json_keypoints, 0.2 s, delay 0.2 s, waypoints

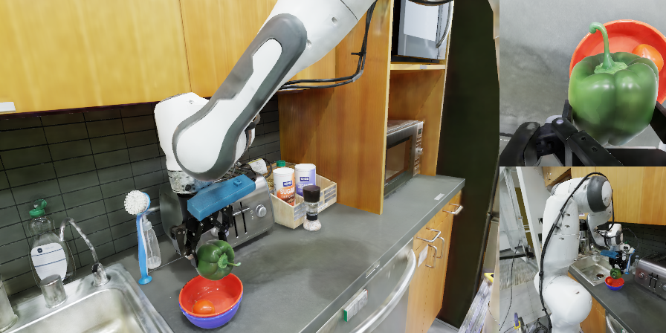R 497 205 130, 0 -10 -100, -2 99 -10, 74. Camera 25 478 470, 73 -63 -26, -67 -74 -8
{"arm": {"points": [497.4, 217.0, 249.3, 498.2, 158.6, 134.4, 496.2, 251.9, 125.3]}}

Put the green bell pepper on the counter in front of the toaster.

{"arm": {"points": [497.1, 217.3, 247.9, 498.4, 179.8, 130.7, 497.0, 233.4, 125.9]}}
